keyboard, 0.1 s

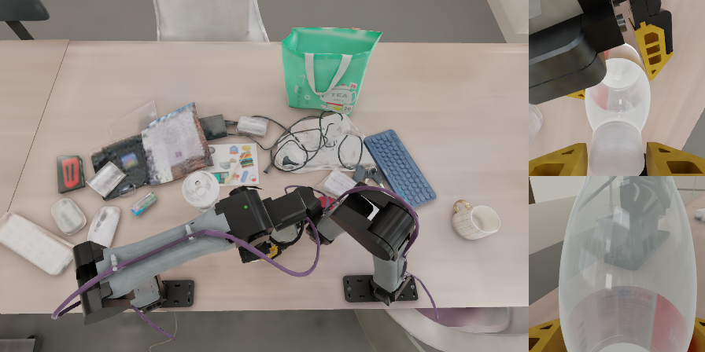R -19 771 108, -83 6 -55, -55 0 83, 58. L -21 670 106, 0 100 0, 25 0 -97, 27. Camera 850, 1 93 38, 100 -1 0

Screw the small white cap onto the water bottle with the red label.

R> x10 L> x11
